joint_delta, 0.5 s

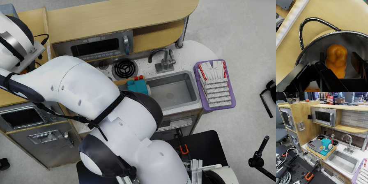R joints 25 34 16 -72 -9 105 0, 587 424 468, 1 0 -100, -65 76 0, 48. Camera -21 131 1462, 41 -8 -91, -19 -98 0

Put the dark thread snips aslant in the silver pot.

R490473506569508400467492
